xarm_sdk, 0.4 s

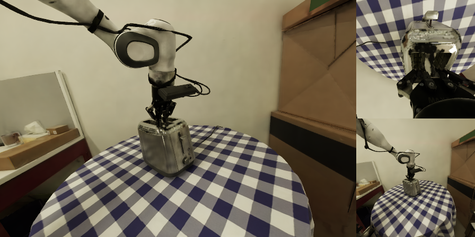R 698 -64 183, 14 26 -96, -87 49 1, 24. Camera 247 -313 336, 90 34 -27, 32 -94 -14
arm.set_servo_cartesian([698.0, -64.0, 182.8, 179.5, 16.8, -119.5])
arm.set_gripper_position(229)

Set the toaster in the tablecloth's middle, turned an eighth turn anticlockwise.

arm.set_servo_cartesian([699.7, -63.0, 172.0, 180.1, 18.0, -118.8])
arm.set_gripper_position(2)
